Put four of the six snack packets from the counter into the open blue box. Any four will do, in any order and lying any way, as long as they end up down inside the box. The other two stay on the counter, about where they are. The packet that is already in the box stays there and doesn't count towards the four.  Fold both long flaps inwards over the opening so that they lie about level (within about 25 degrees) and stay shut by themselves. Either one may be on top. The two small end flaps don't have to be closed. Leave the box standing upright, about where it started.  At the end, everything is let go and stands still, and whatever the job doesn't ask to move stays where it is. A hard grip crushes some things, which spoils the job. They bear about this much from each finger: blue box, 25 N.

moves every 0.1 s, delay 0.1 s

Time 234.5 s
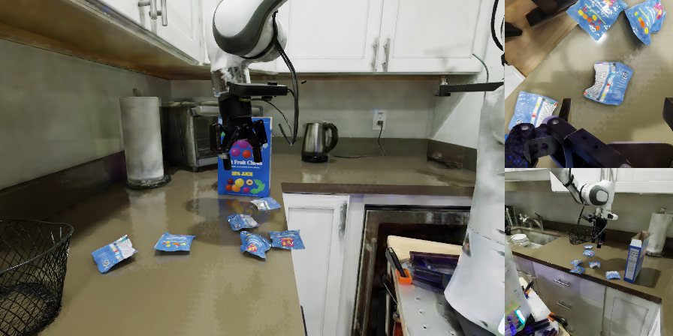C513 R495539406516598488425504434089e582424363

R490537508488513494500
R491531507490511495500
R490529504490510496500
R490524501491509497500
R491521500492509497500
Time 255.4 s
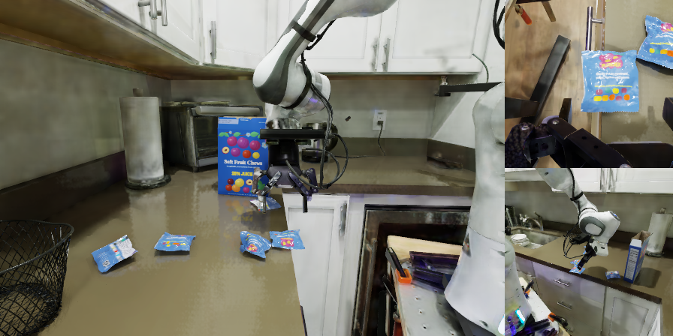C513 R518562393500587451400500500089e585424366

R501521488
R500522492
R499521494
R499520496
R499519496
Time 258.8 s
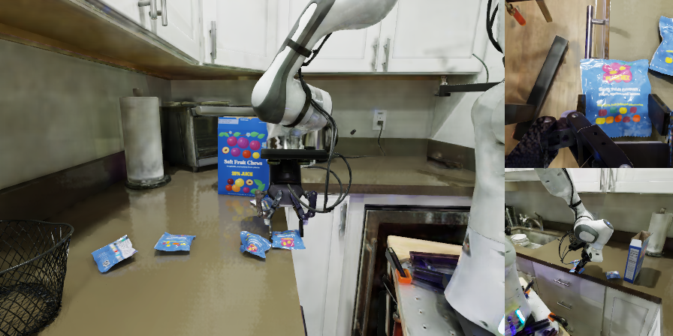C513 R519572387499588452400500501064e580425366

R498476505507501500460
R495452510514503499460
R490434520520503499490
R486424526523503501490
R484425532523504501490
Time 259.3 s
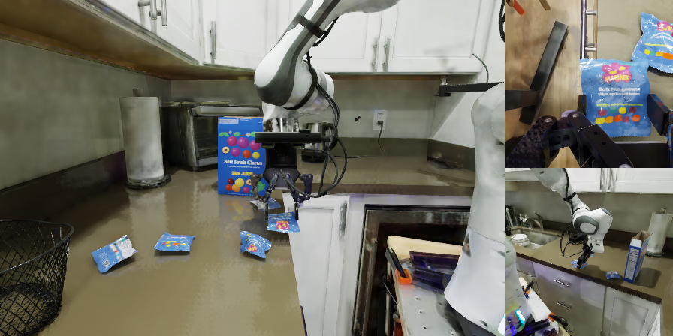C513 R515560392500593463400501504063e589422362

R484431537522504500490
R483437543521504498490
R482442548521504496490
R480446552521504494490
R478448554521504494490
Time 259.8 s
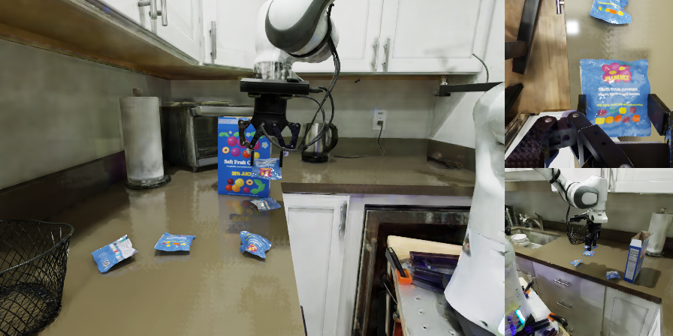C513 R507533407495600492401496510063e604420355

R477450557521504493490
R477451559521504493490
R477453562522505492490
R476455563523505491490
R478456564524505491490
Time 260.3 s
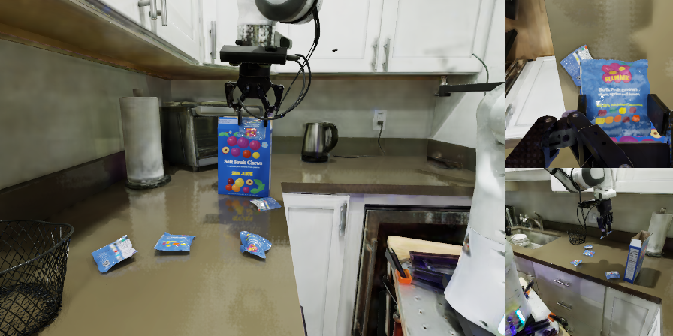C513 R499511427498598521401495515063e602420355

R479457564525506490490
R485459561525506490490
R489460558526506490490
R492475541518504492490
R494488525510503494490
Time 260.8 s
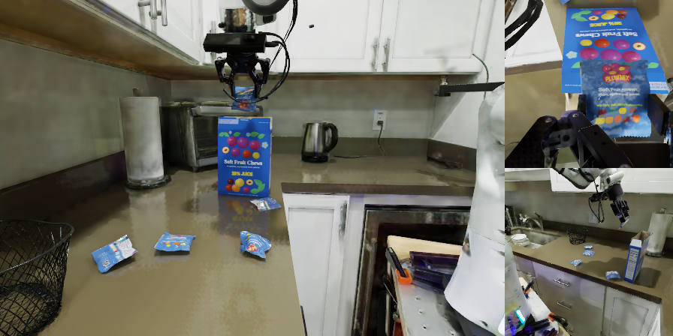C513 R494494448507586551402497520063e595421358

R496498513504502495490
R498501509503501495490
R498502507502500496490
R498503506502500496490
R498503505501500497490
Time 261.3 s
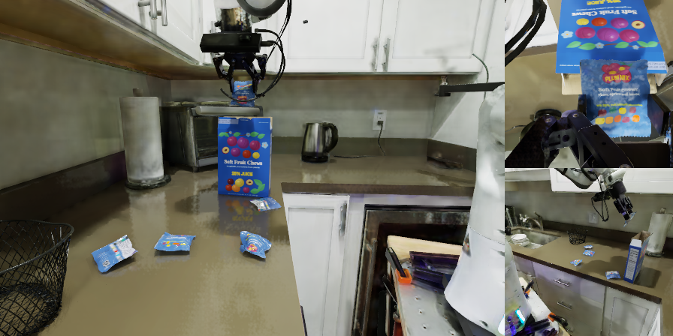C513 R494491451510583555402497522063e592421359

R498503504
R499501502
hold
hold
hold
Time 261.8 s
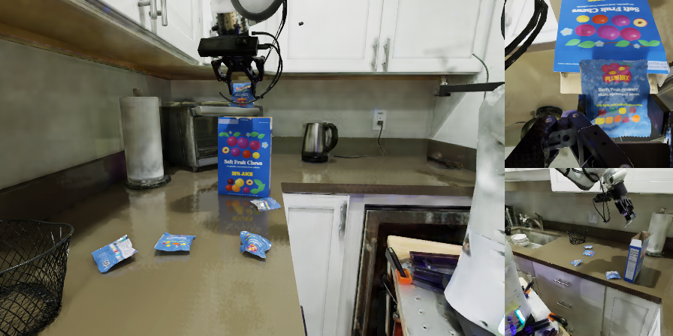C513 R493492453512582556402500522063e590422360

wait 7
R506499513504500498490
R510499528509500497490
R512500535511501497490
R513503541512501498490
R511506545513501498490
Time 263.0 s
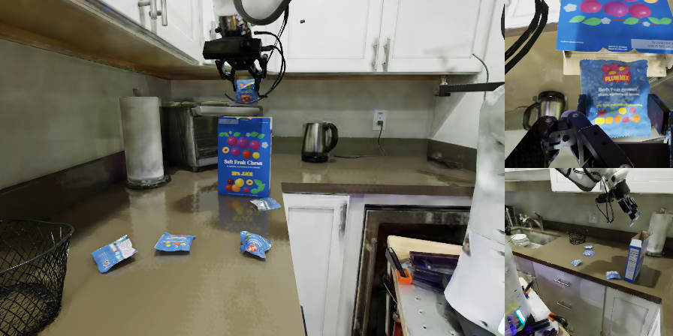C513 R496489459516576563403502523063e590422360

R508507543512500499490
R502524529507499500490
R497538516503498502490
R495540507501498502490
R495540502
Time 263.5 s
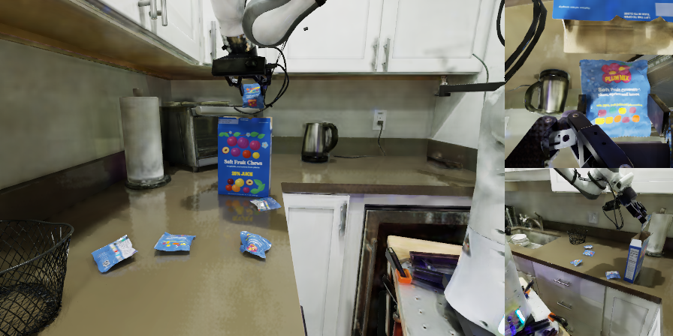C513 R500493470519568571403502524063e588422363

R495536501
R495532500500499503490
R495528500500499503490
R495525501500498503490
R495522501500498503490
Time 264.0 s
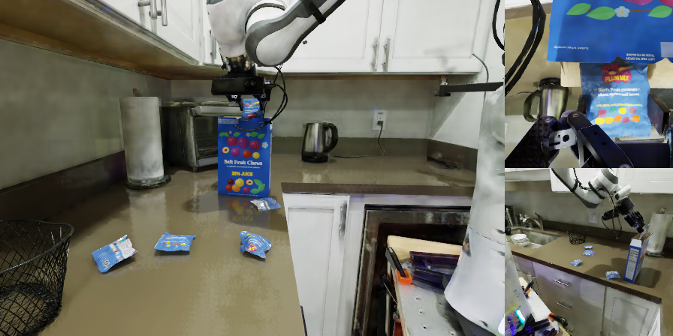C513 R500504470520568571403502525063e585423364

R496519501500498502490
R496518501
R496518501
R495518501500498503490
R495516501499498503490
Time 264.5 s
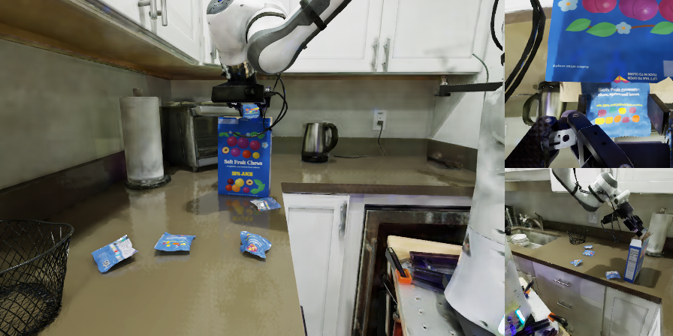C513 R500508469520567571403502524063e584423365

R495513501499499503490
R496511501
R496510502
R496509502
R496509502
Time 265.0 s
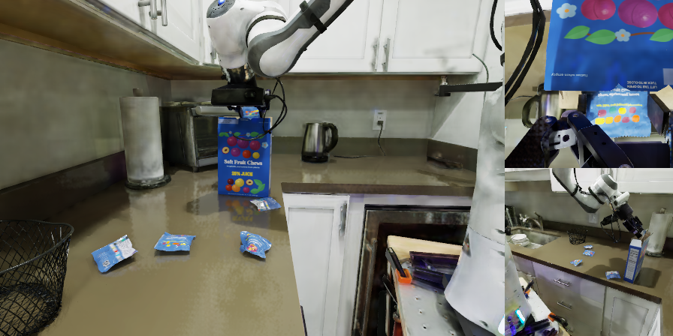C513 R500509469519568571403502524063e584424365

R497508502
R498506501
R499503500
hold
hold
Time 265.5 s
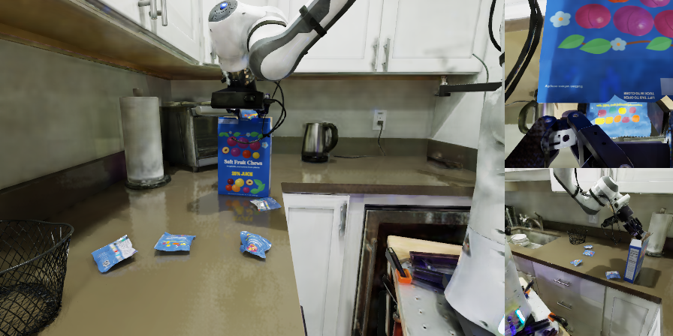C513 R499512470517569571403500524063e583424366

hold
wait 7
R501499500500500500526
R501498500500500500526
R501498500500500500526
R501498500500500500519
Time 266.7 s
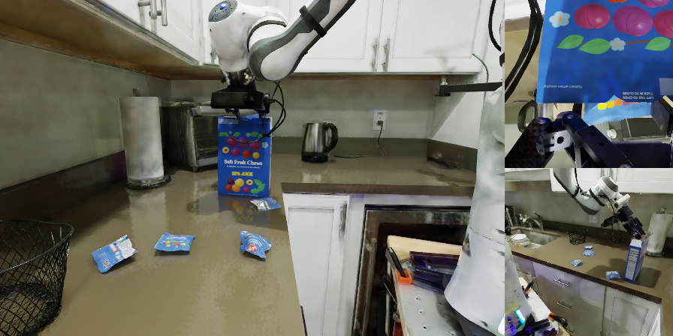C513 R499512470517568571403500523075e583424365

R499476494498500500509
R498454487496500500500
R496457473491500501500
R495468459485500502500
R495485453482500501500
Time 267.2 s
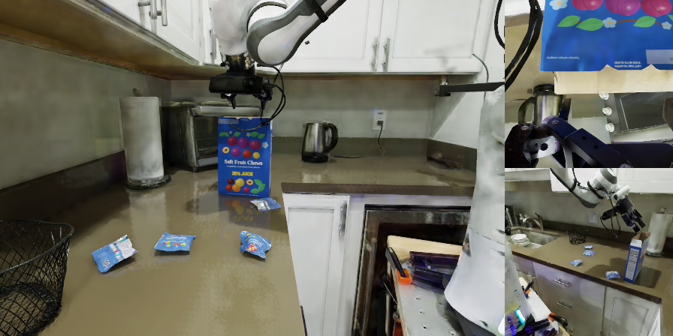C513 R497502466515571569403497523089e587423363

R496499450481500501500
R496507449481501501500
R497511448481501501500
R499510460485500500500
R502512459485499500500
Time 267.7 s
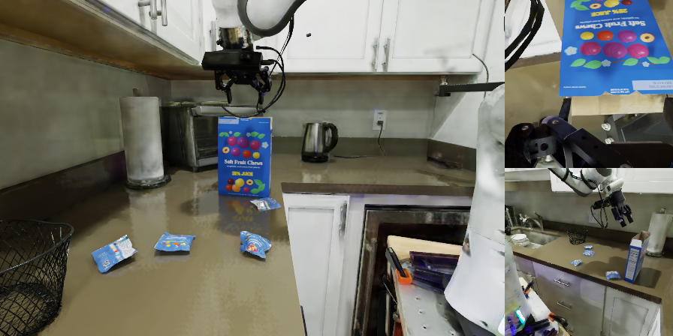C513 R495501450511584553403497525089e592421359

R504516456484499500500
R505519450483500501500
R505514458486499500500
R505516457486499500500
R506519455485499501500
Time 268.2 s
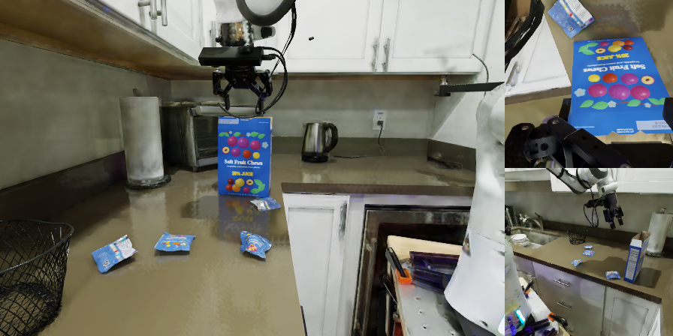C513 R495506437508591540403498525089e594421357

R506522451484499502500
R506517460487499501500
R505518460487499502500
R504521458486499503500
R504525454484499503500
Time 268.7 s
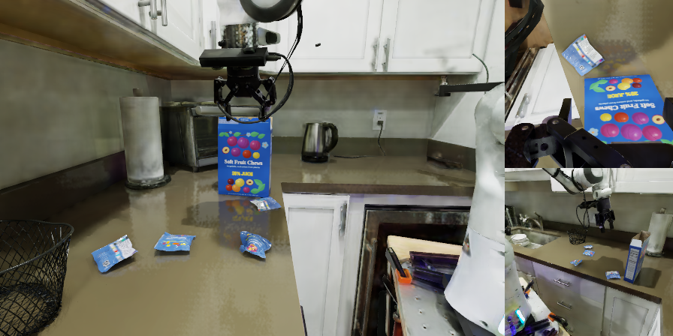C513 R496513423507596526404500527089e597420356

R502520463488498503500
R501522464488498504500
R501524462487499505500
R501528458485499505500
R501522467488499505500
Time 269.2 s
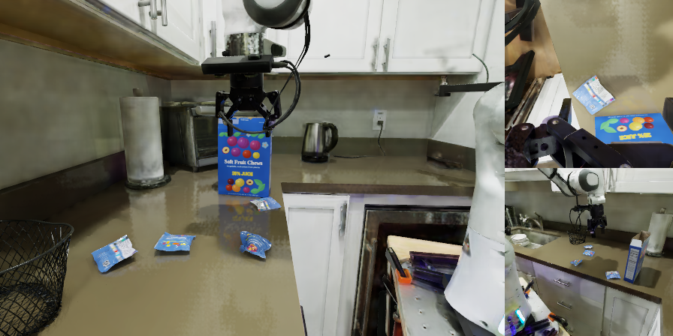C513 R498522410505599512404501527089e599420355

R501523468487499505500
R501526467486499506500
R502530463484499506500
R501523471488499505500
R501525472487499505500
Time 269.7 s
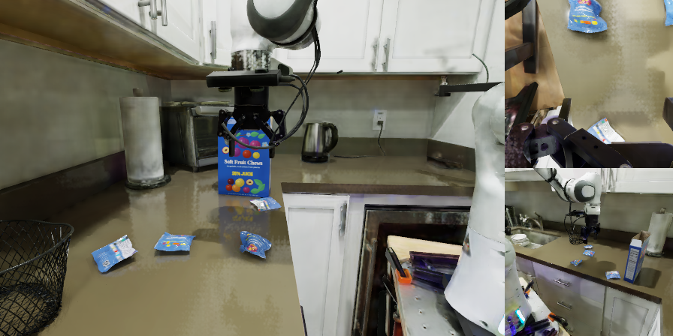C513 R500532399501600497404502527089e600420355

R500528471486500506500
R500533468484500506500
R499527476487500505500
R497531478487500505500
R496533480486500506500
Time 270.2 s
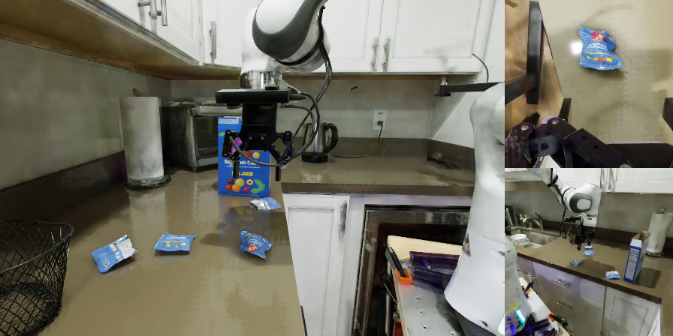C513 R502542388496598481404502527089e599420356

R495534481485500506500
R495530485487500505500
R494527490489500505500
R492523493490500505500
R492521495491500504500
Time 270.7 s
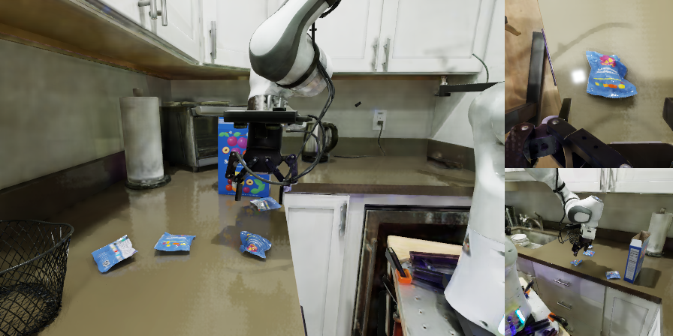C513 R503553382492594466404502527089e594421358

R492518497492500504500
R492515498493501503500
R491513498494501503500
R490512498494500503500
R490511498494500504500
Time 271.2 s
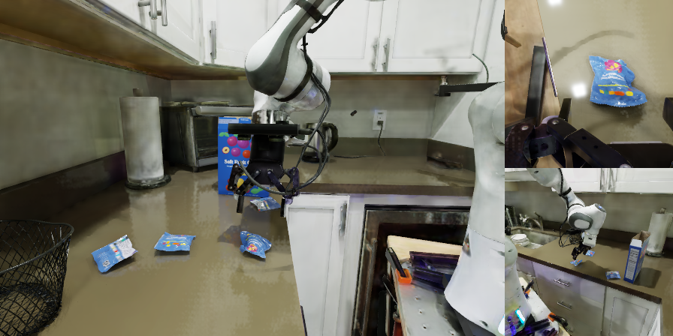C513 R504559381490590459404502528089e588422360

R490511499494500504500
R490508500495500503500
R490505501497500502500
R489502501497501502500
R488500501498501502500
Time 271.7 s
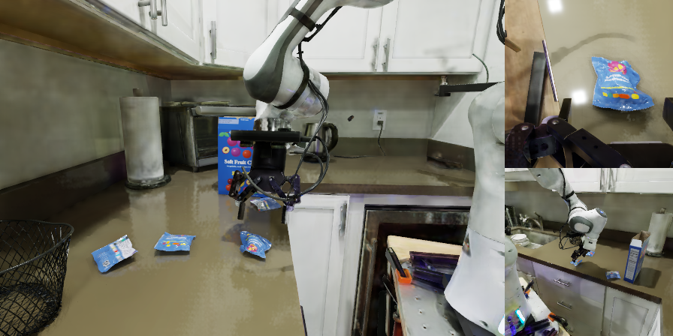C513 R504562380489589455404502527089e586423361

R488499501498501502500
R488500501498500502500
R490500501
R493501500
R497501499
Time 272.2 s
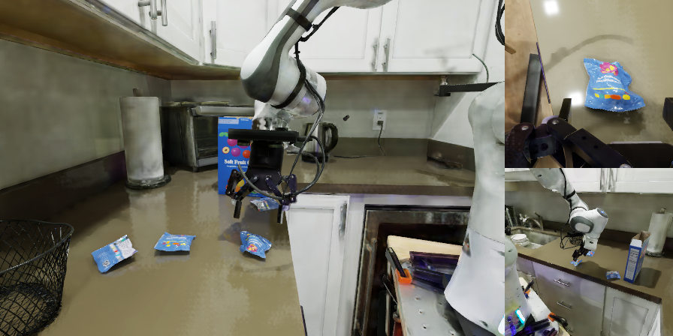C513 R502561380487588455404500528089e585423362

R499500498
R501499498
R501498498
R501498498
R501498499
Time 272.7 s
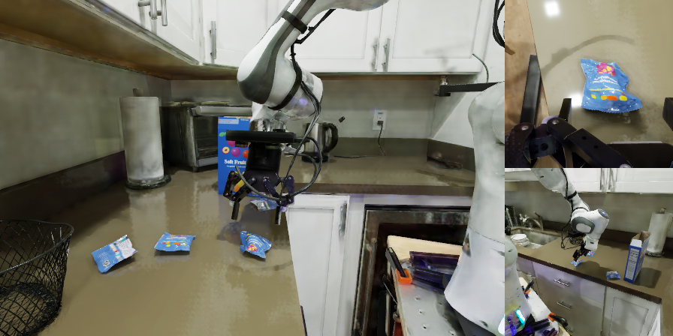C513 R501562380487588454404500528089e583423362

hold
R501498500
R501498501
R501499500
hold
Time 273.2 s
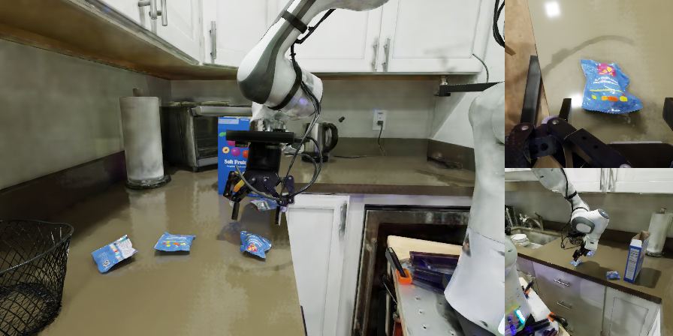C513 R501562380487588454404501528089e583423362

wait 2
R501501494
R501504489
R500511486
R500517486
R501521488
R500524492
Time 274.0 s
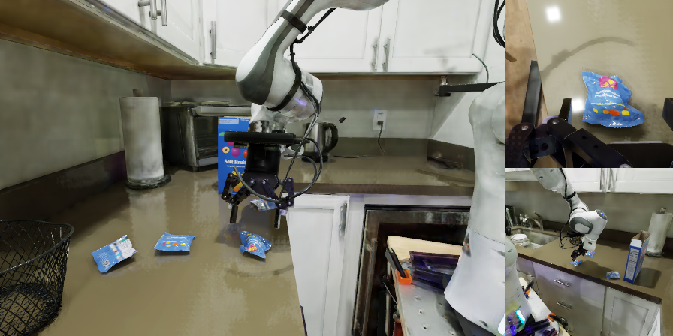C513 R500563376487587452404501527089e582424362

R500524495503501500500
R499523497503501500500
R499521498503501500500
R500520498504500500500
R499519498504500500500
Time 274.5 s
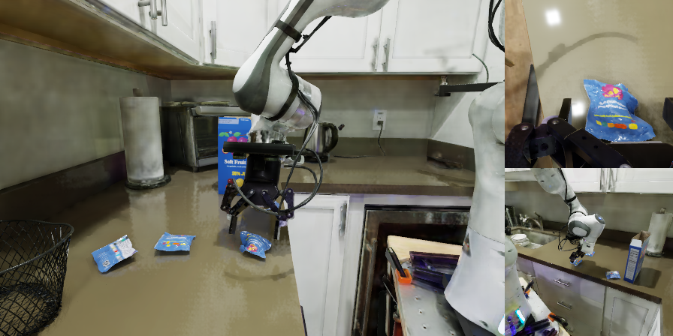C513 R500567373487586451404501528089e579425362

R500517499504500500500
R500515500504500500500
R501513501504500500500
R501511502504500500500
R501510502504500500500
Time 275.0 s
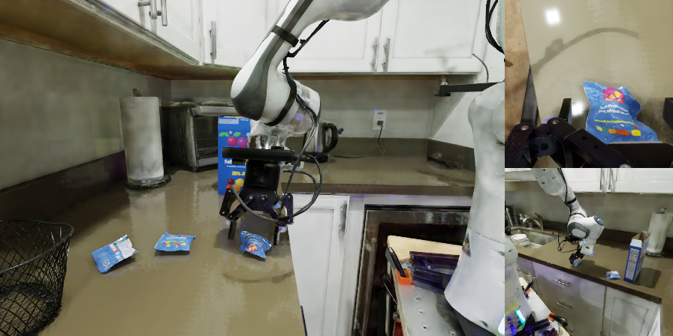C513 R500569372487586451404501528089e577425362

R501510502504500500500
R501510502504500500500
R501509501
R502506501
R501503502
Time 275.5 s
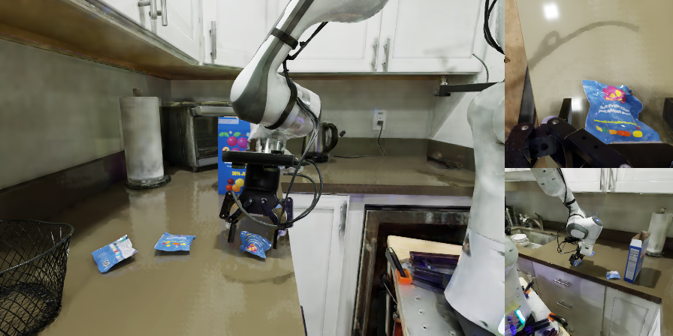C513 R500571372487588454404500528089e576426362

R501501502
R500499502
hold
hold
hold
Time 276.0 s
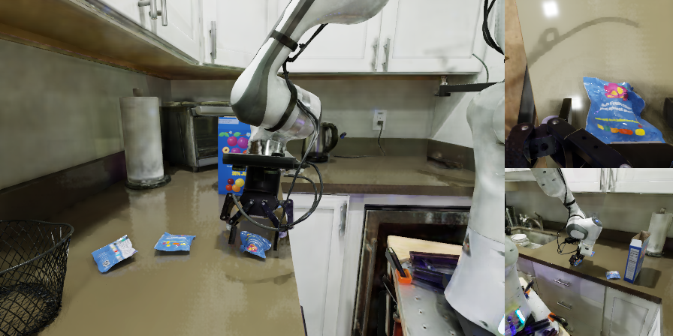C513 R500572373487588454404500528089e576426362

hold
hold
R500499500499500500460
R500498500499500500460
R500498500499500500460
R500498499499500500460
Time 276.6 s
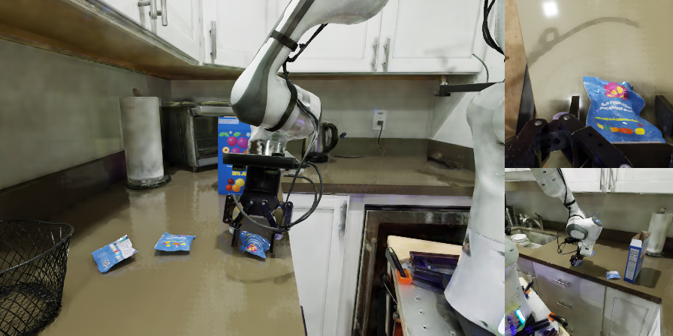C513 R500572373486588454404500528070e576426362

R500499499499500500460
R501501498499500499460
R500480505506500497460
R499458511512500496460
R495439523517500495460
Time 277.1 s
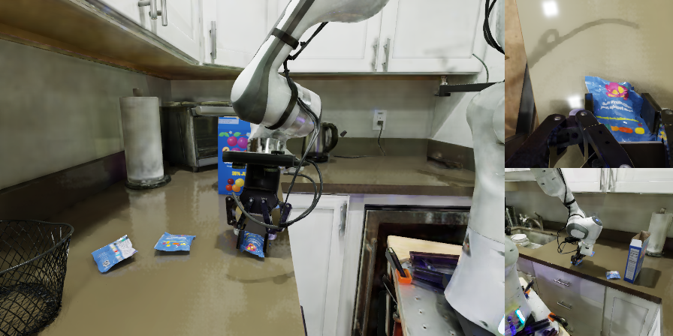C513 R500571374488589456404500527051e578425362

R491426532520500496490
R491424541520501496490
R493429548520501495490
R493436555520502494490
R493442560520502493490
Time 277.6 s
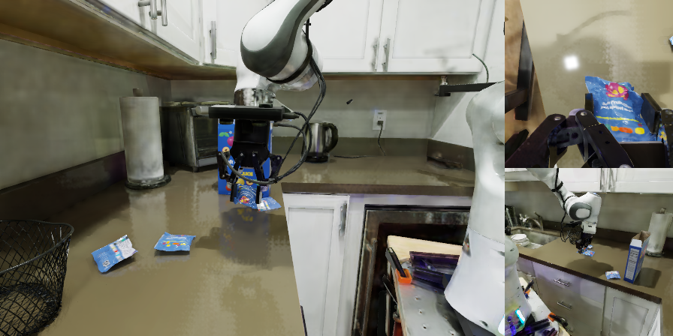C513 R496547386493597478403498524051e592421358

R492446563519502493490
R490448565520502493490
R490449566520502493490
R489449567521502493490
R488451568521502493490
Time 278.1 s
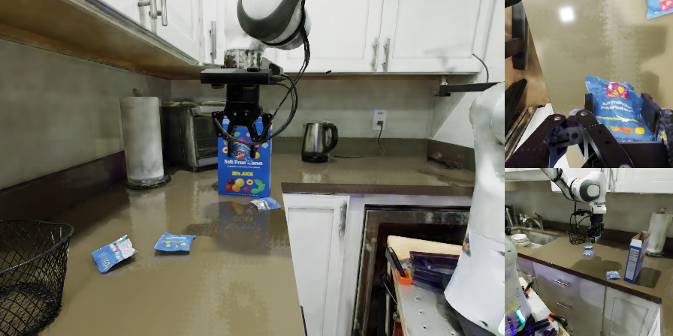C513 R493528408498600501403498524051e595421358

R487453569521502492490
R487454570522502492490
R487454571523502492490
R488453571524502492490
R489452571525502493490
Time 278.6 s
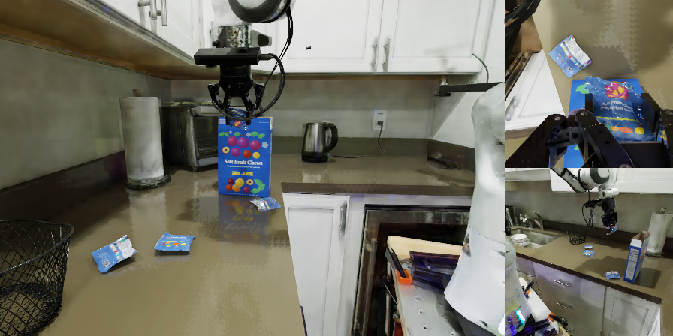C513 R490511431505596526402499522051e592421359

R492452566527502493490
R496452562528502493490
R497465543520502495490
R497478525513503497490
R497487514507503498490
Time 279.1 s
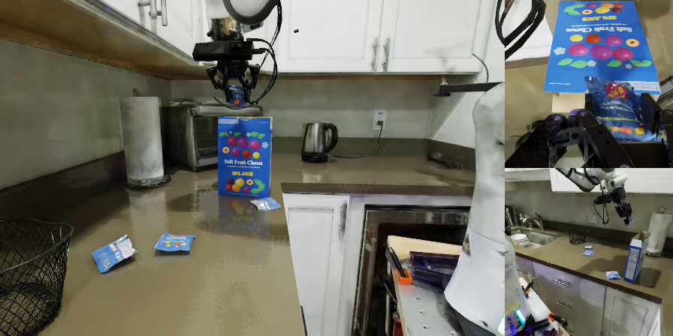C513 R489497451511585551402500521051e587422361

R497490510506503499490
R497491508505502499490
R497491508505502499490
R497493506503502500490
R498496504
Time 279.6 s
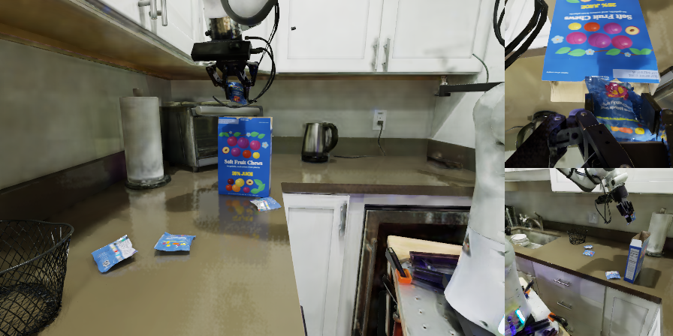C513 R489495453513583554403500522051e586423362

R499498503
hold
hold
hold
hold
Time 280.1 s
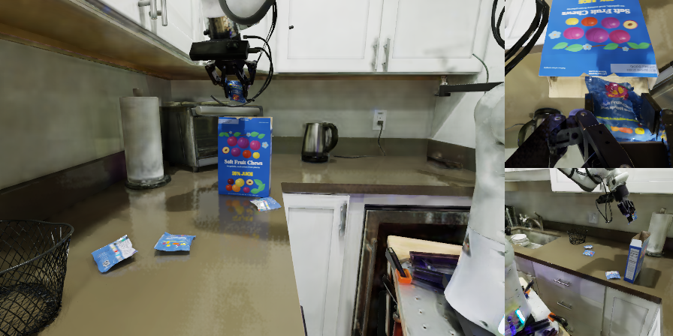C513 R488494454513582555403500524051e585423362

R503499514504499499490
R505498529507499498490
R505499534508499498490
R503501541509499499490
R501501545510498499490
R499501542509498500490
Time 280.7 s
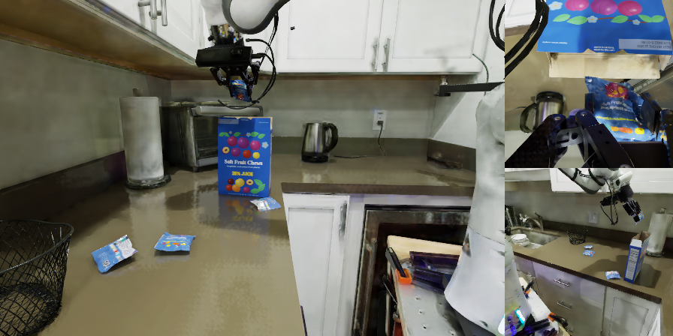C513 R492493464517576563403502524051e583424364

R497517528506498501490
R494529515503498502490
R494533505501498502490
R495534500500498502490
R497530498500497502490
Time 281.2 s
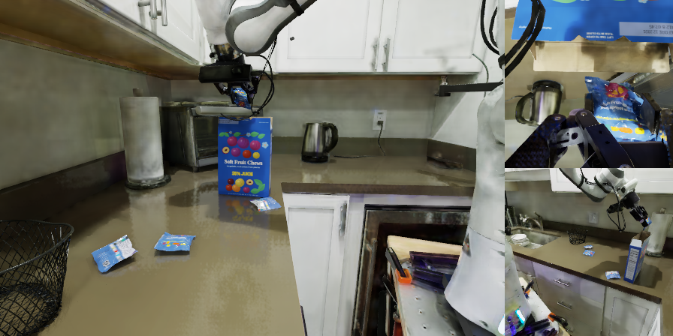C513 R492499473519571567403502525051e579425367

R499526498500497502490
R500522498500497502490
R500519498500497503490
R500516498500497503490
R500515498499498503490
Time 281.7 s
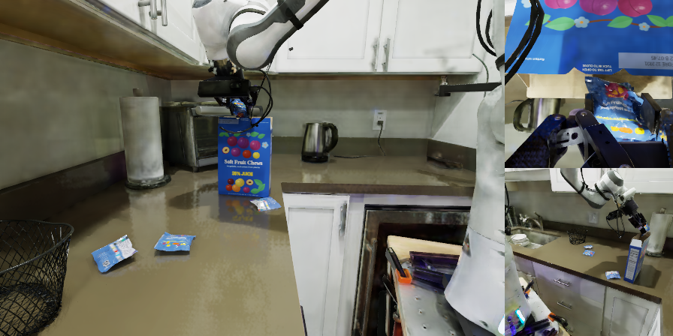C513 R491507472519571568403502525051e577426368

R500514497499498502490
R500515498499497502490
R500514498499497502490
R500511498500497503490
R500508498500497503490
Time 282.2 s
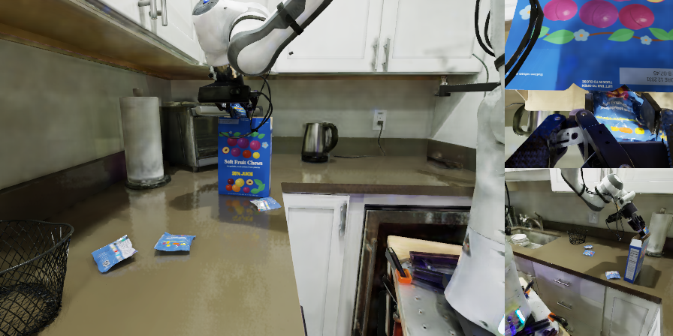C513 R491510472519571568403502525051e576427368

R500506498499498503490
R501505498499498502490
R501505498499498502490
R501504497499498502490
R501502497
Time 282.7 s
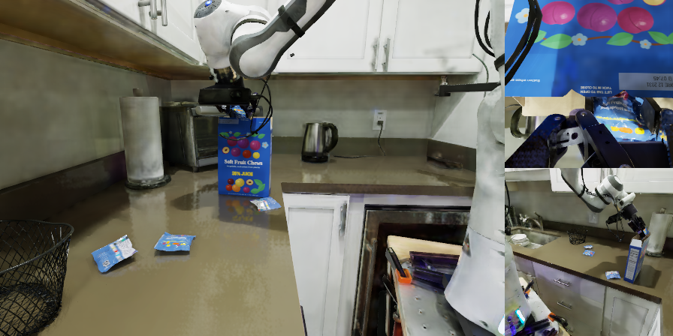C513 R491512473518571568403501524051e576427368

R501500496
R501498496
R501497496
R501498498
hold
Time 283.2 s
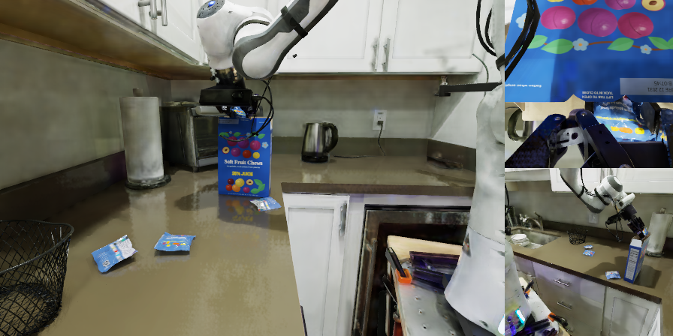C513 R491512472516572568403500523051e577426368

hold
hold
hold
hold
R500500501500500500538
R500500501500500500538
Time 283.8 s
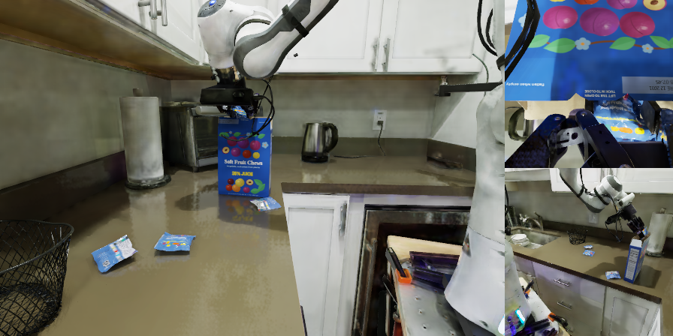C513 R491512472516572568403500523051e577426368

R500500500500500500538
R499500500500500500529
R499500500500500500520
R499500500500500500510
R498477494498500500500
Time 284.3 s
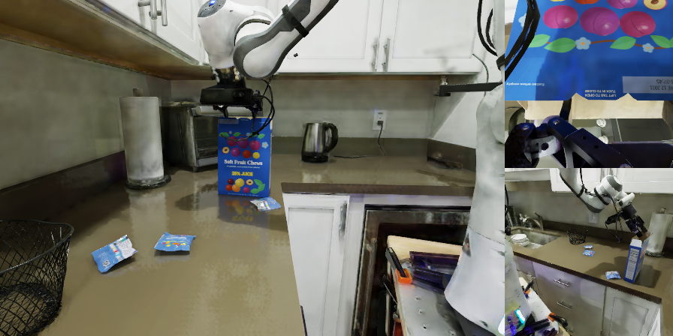C513 R491512472516572568403500523089e578426368

R497455488496500501500
R496463474491499501500
R497479462486499501500
R499500453483498501500
R500509462486498499500
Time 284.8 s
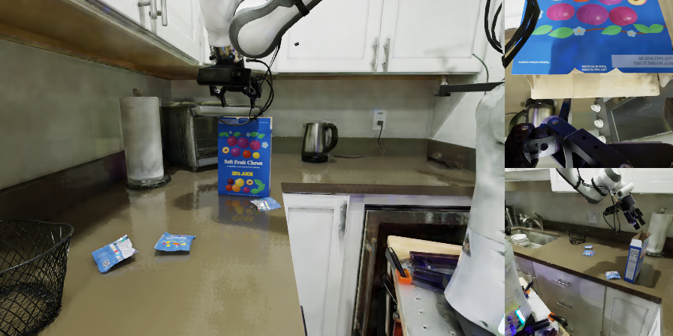C513 R489503465512577562403497522089e582424365

R502517461486498499500
R503522458484497499500
R502524453482497500500
R503518461486497500500
R502518461486497501500
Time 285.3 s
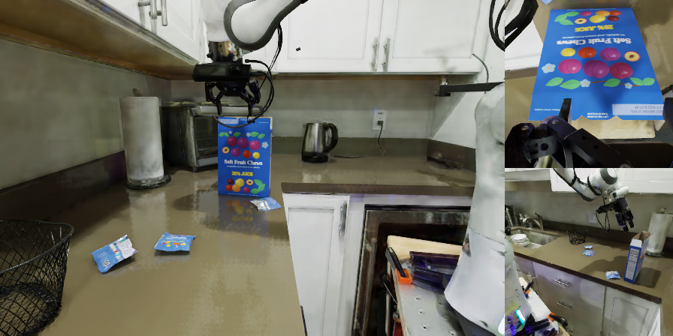C513 R488510452509587548402498521089e584423363

R501521459484497501500
R499524455482496502500
R499519464486496501500
R497520464486496502500
R495523462485496502500
